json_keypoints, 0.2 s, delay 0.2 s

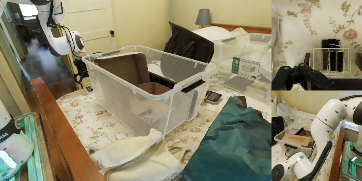R 412 402 39, 0 -36 -93, -100 -1 0, 81. Camera 189 -557 538, 44 74 -51, 84 -54 -5
{"arm": {"points": [411.2, 444.6, 151.1, 462.0, 402.0, 39.0, 361.2, 401.3, 39.0]}}

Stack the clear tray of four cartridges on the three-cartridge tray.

{"arm": {"points": [406.4, 437.7, 179.7, 458.2, 395.0, 67.6, 354.9, 394.6, 67.6]}}
